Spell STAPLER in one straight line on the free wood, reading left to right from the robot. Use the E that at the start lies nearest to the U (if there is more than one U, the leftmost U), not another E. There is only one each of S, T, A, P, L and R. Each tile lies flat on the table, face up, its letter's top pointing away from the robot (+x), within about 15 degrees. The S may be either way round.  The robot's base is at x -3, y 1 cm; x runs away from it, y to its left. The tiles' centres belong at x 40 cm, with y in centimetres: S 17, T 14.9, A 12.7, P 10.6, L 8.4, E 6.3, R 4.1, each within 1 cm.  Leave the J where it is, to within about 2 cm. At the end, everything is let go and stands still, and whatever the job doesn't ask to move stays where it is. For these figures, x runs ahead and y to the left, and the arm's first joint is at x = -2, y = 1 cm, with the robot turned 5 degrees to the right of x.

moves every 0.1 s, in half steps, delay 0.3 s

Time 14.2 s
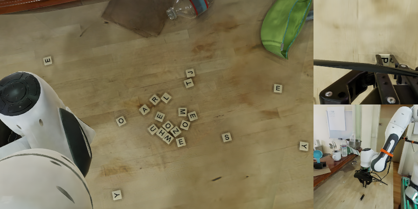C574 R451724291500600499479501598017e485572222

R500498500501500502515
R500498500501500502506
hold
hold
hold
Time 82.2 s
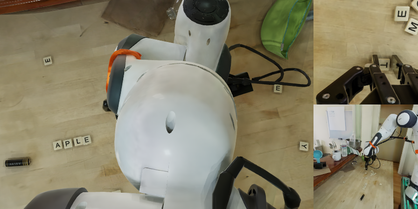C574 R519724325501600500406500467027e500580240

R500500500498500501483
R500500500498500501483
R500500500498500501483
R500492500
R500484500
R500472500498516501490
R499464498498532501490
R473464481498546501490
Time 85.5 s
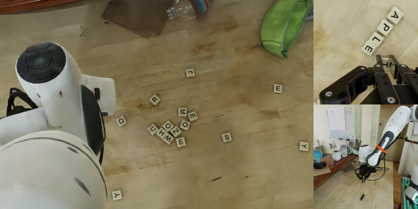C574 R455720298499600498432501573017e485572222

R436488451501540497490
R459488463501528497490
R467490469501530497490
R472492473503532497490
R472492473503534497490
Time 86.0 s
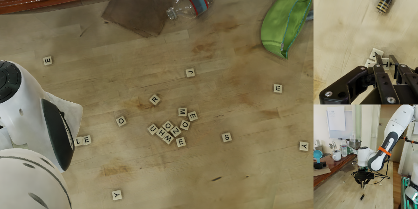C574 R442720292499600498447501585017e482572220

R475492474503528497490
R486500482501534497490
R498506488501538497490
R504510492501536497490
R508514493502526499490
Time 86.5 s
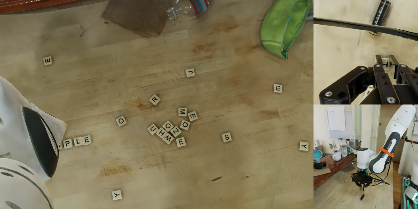C574 R437720289499600498462501593017e481572220

R508516493502518499490
R510514493502512499490
R511510494502510499490
R513508494502508499490
R511504494502508499490
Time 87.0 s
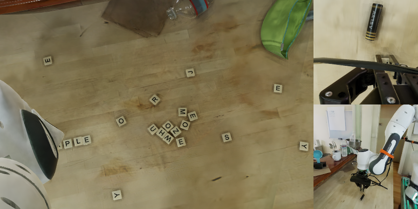C574 R437722289499600499474501597017e480573221

R511502494501506497490
R511500494501506497490
R509498495502506499490
R509498495502506499490
R509498495502506499490
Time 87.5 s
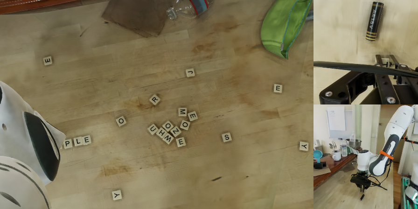C574 R437724289499600499475501597017e479573221

R508498493
R508498493
R506498492499502498523
R506498492499500498523
R504498492499500498523
R503498495499500498515
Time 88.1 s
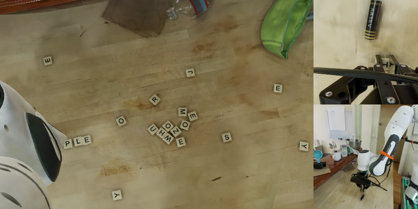C574 R438724289499600500477500597017e479573221

R499496498500500500506
R496494501
R496494501
R497494503
R497496503
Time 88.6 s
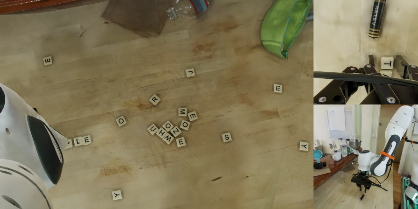C574 R439724288500600500478500598040e479573221

R498496501
hold
hold
hold
hold
R500484500
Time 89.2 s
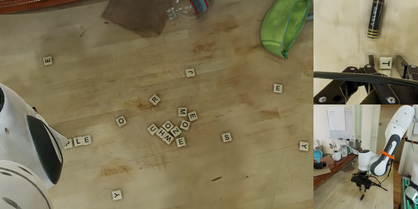C574 R438723288500600500478500597040e480572219

R500470500
R499446498499492498500
R501428497499484498500
R526430510497480499500
R554438523498478501500
R559458525498480501500
R576478532498480501491
R583492534497480499491
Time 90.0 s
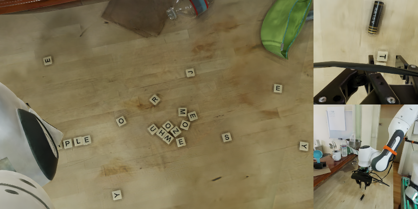C574 R440713289500600500471500596040e485570215

R589498536497480499493
R595500541497478499500
R598500542498478501500
R598500542498478501500
R596500543498478501500
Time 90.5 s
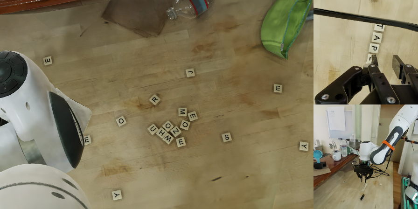C574 R454710296500600500462500592030e490569213

R593500546498478501500
R591500548498478501500
R590500551498478501500
R591502553498478501500
R591506555496480501500
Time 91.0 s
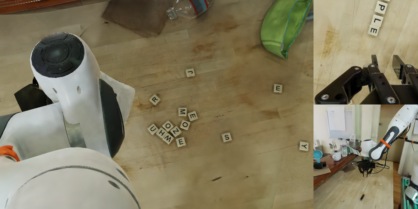C574 R471710302500600501452499588030e493569214

R591514555496480501500
R589520555496480499500
R582526553496480499500
R563524545496484499500
R546534538496484501500
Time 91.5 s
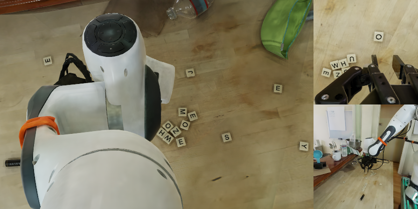C574 R488709309500600502442499582030e495569217

R533542529496484501500
R526546527496484501500
R523544526498486501500
R517536528501488502500
R513534527501488502500
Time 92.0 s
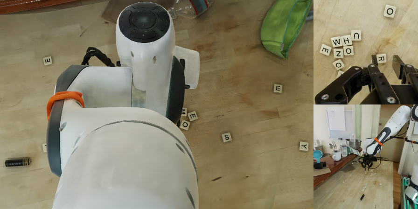C574 R497713313501600500436501577030e494571223

R508532525503486501500
R505532523503484501500
R504534524503484501500
R503532522503488503500
R504532524503492503500
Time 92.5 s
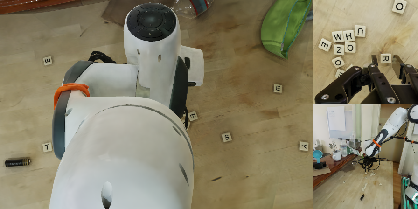C574 R499717314501600498431502572030e493573227

R503526522503494503500
R505520522
R503516522
R503514522
R503514522
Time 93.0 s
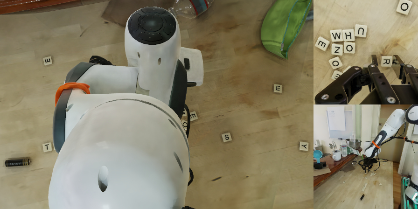C574 R499720314501600498428502570030e493574229

R503514522
R504514518
R504512513
R502508508
hold
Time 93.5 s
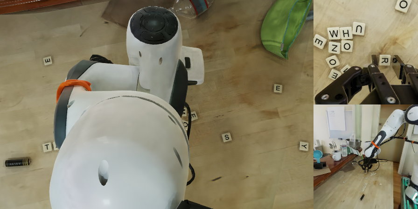C574 R499721315500600499428500569030e492575230

hold
R497496499
R499496496
R499496496
R499496496
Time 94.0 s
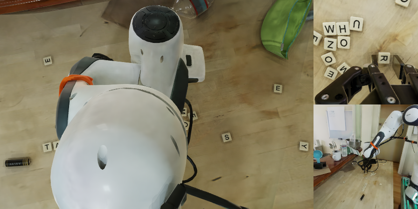C574 R499722317500600500427500568030e492576232

R499496496
R499496496
R499496496
R499496496
R499496496
R499496496
R499498496
R498498494
R500500494
R500500494
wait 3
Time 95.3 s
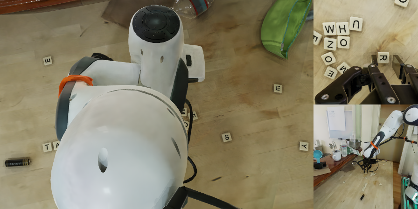C574 R499722316500600500427500568030e492576232

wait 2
R501506502
R501512502
R501514502
R501516502
R499516504
R500518506
R501516508
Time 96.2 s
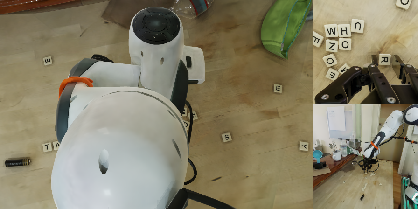C574 R499722316499600499427500568030e492576232

R501516508
R501516508
R499514511
R499514511
R501514508
R501510508
R501506508
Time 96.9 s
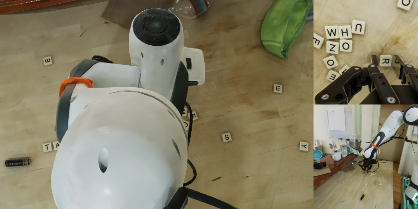C574 R499723315499600499427500569030e492576232

R501500508
R502500506
hold
hold
hold
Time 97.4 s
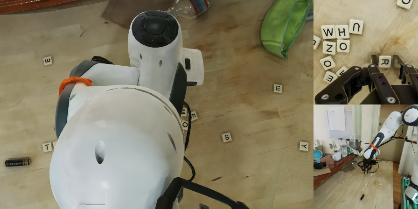C574 R499724316500600500427500569030e492577233

R501500497500500500469
R501500496500500500469
R501500496500500500471
R498500494500500500481
R498500494500500500483
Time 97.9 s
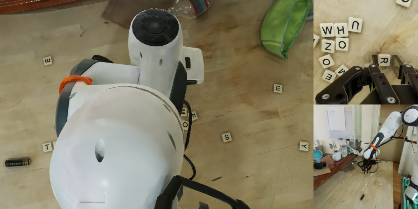C574 R499724317500600500427500569019e492577234

R498500494500500500483
R498500494500500500483
R498500494
R498500494
R498500494
R498492494
R498484494
R498474494500512500490
R498462494500522500490
R474460477500532500490
R451462459497536499490
R447468452497530499490
R437472443497528499490
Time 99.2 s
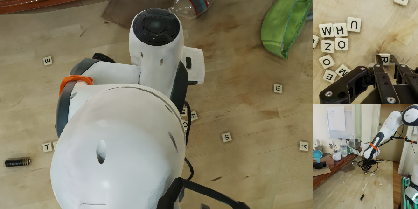C574 R499723317499600501432499573017e492576232

R435476437497528499490
R433478436499528498490
R428478433499530498490
R425478436502530499490
R428480441504528499490
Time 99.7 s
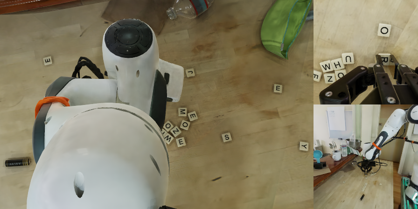C574 R487721309499600499445501583017e490573227

R448480456504522499490
R457484464504524499490
R463484470504524499490
R466486473504524499490
R469488476504522499490
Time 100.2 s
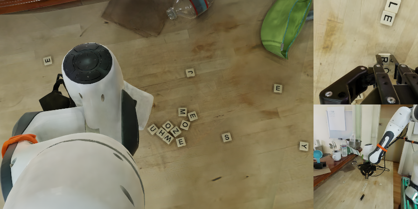C574 R474721299500600498456502590017e489571221

R478494484504526499490
R487498492504530499490
R492500496504528499490
R494502500504520499490
R492506501502514499490
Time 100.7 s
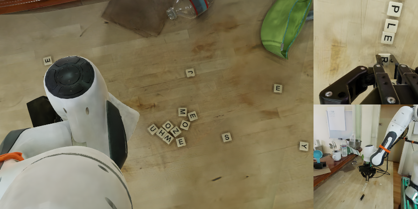C574 R469722295500600498469502595017e489571219

R490506501502508499490
R490508503502508499490
R489508504502506499490
R489504504503506501490
R489502504503506501490
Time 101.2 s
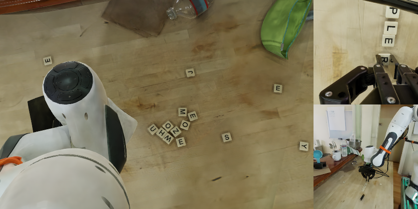C574 R469723294500600499474501597017e488571220

R491498505503506501490
R493498504502506499490
R495498504
R495498504
R495498504
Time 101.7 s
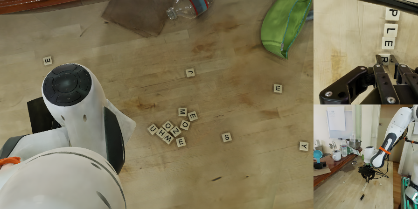C574 R468724294500600499475501597017e488571221

R499498503
hold
R505498503
R505498503
R503498503
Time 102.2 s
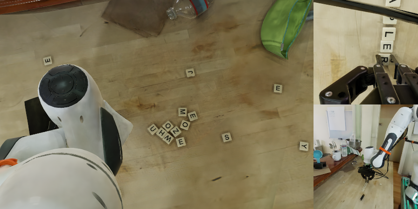C574 R467724294500600500477500597017e487571221

hold
hold
R501498502500498500523
R501498502500500500523
R501498502500500500523
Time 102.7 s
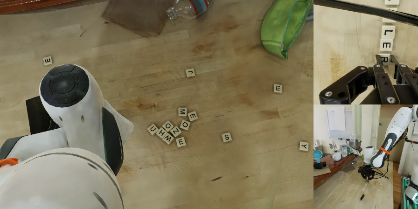C574 R467724294500600500478500597017e487571221

R501498502500500500515
R500498500500500500506
hold
hold
hold
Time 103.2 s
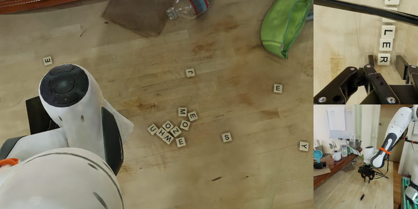C574 R468724294500600500477500597040e488571220

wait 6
R500484500
R500468500
R499444498
R501426496
R529428493
R558436490
R566456489
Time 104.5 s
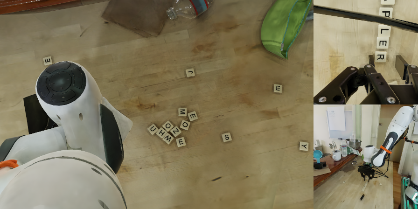C574 R467719295501600501477499597040e490570217

R581474484496498501491
R588488480496494501491
R596496479496494501493
R576498482496494501500
R576498482497492503500
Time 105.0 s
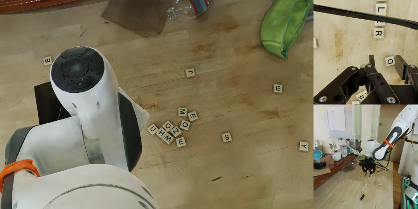C574 R478710297501600501479499598030e497568210

R579496483497492503500
R589498484497492503500
R575496484497494503500
R577496484499492503500
R577496486499492503500
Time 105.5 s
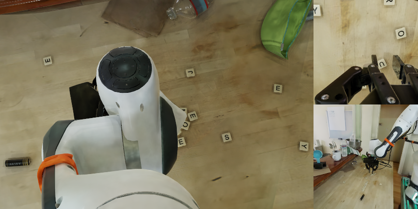C574 R494711296501600501479500598030e500567208

R587498484499492503500
R571498485499494503500
R575498486499494503500
R579496489498492501500
R590496492498492501500
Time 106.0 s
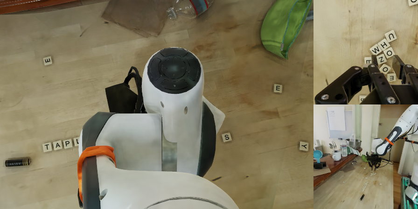C574 R510711295501600501479500598030e503567207

R574496495498492501500
R577502498498492501500
R582508499496492501500
R586512499496494501500
R576514501496494501500
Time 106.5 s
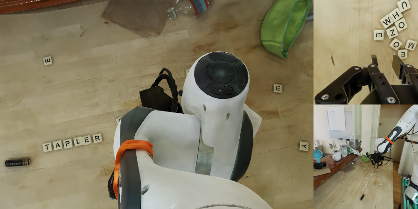C574 R523710294501600501479499598030e505567207

R559528502496494501500
R541536504497494503500
R533542504497494503500
R530542507
R528534510
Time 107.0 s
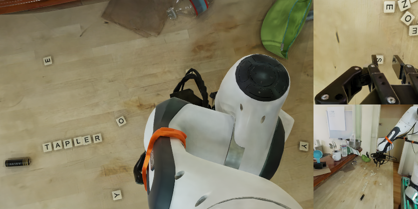C574 R535712293500600500478500597030e506568211

R522532510
R518528509
R513528508
R511528509
R509526510
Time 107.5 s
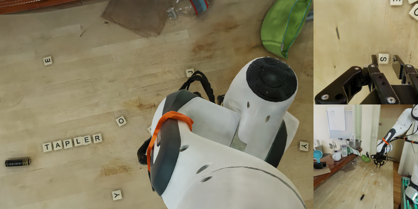C574 R537717293499600499477501597030e504570217

R507524510
R506520511
R505516509
R505512509
R505510509
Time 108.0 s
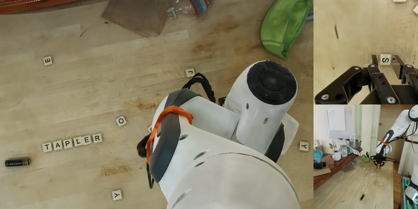C574 R538720293499600498477501597030e503571220

R505508509
R505508509
R504508507
R504506505
R503504503
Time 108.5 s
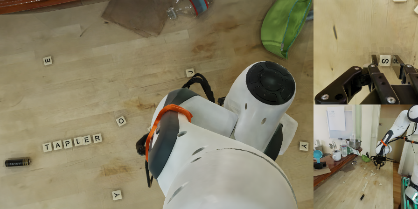C574 R538721293499600499477501597030e503571222

hold
hold
hold
hold
hold
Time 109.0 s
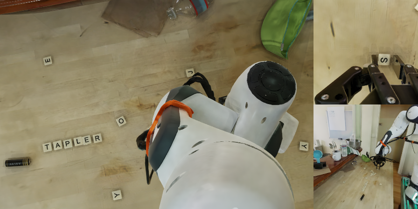C574 R539722294500600499475501597030e503572223

R498504501
R498510501
R500512500
R500514500
R502512499
R502510499
R502506499
R503504501
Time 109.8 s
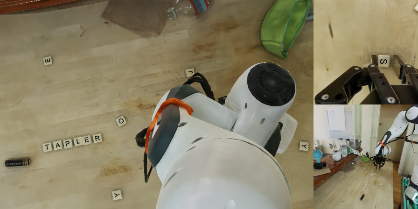C574 R538723294499600500475500597030e502572224

hold
hold
R500502500499500498469
R499502498499500498469
R499500498499500498471
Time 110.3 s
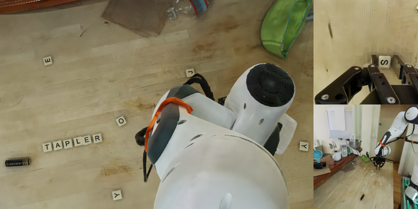C574 R539724294499600499475500597030e502573225

R499500498500500500481
R499500498500500500483
R499500498500500500483
R499492498500500500483
R499484498
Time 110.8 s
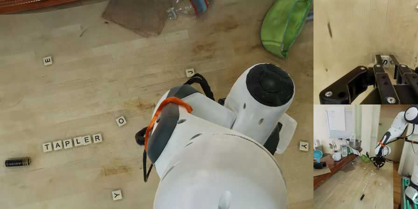C574 R539724294499600500475500597017e502573225

R499474498
R497462499
R467462494
R436464489
R421472483499506504490
R405478478497506505490
R399484474497506505490
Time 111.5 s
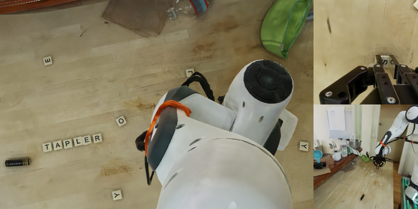C574 R538721296502600501474500596017e502572223

R391486474497504505490
R417486476499504504490
R417486478
R415488479
R403488479
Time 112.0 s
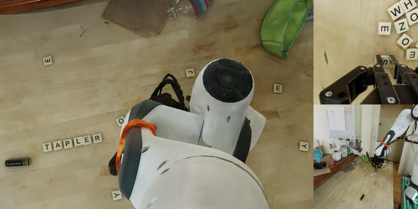C574 R521720295501600500474500597017e501570218

R420490482
R419490482
R417490483
R406490482
R425490482
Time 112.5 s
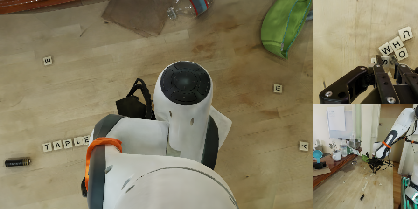C574 R507720293500600499474501597017e500569215

R423490483
R420490482
R408490481
R427490484
R425490482
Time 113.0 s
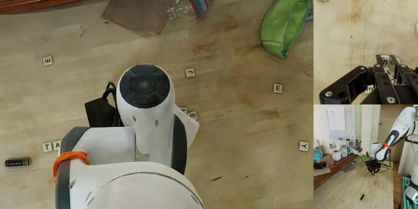C574 R493720292500600499474501597017e497569214

R423490483
R410490483500506500490
R430492485
R427492488
R424492491
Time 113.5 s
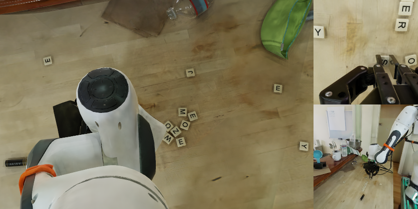C574 R478719291500600500474500597017e494568214

R412492493
R430494493
R426498492498506501490
R424500491496506499490
R409502492496506499490
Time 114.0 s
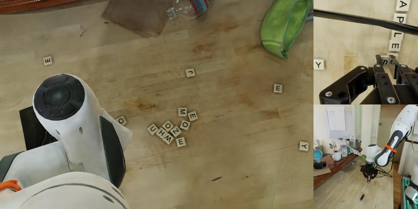C574 R464718289500600501474499597017e491569213

R428502492496506499490
R425504490496506499490
R423502489495508497490
R415502490495508497490
R427502490493506498490
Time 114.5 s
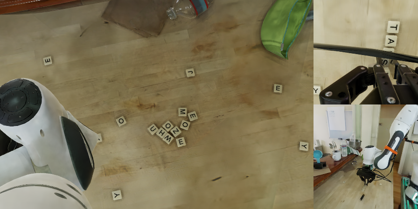C574 R450718288499600502474498596017e487569215

R437504489493506498490
R449504491493506498490
R455504491493506498490
R459504490493506498490
R471502488493506498490
